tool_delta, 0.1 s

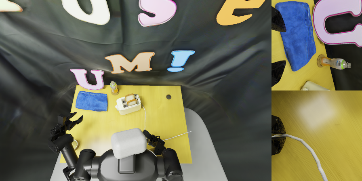R 112 1316 141, -24 95 20, 57 -2 82, 4. L -478 1138 320, 31 60 74, 92 -1 -38, 60. Camera 1367, 0 90 43, 100 0 0

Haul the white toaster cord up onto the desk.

R500500500500500500496 L500504504499500501499
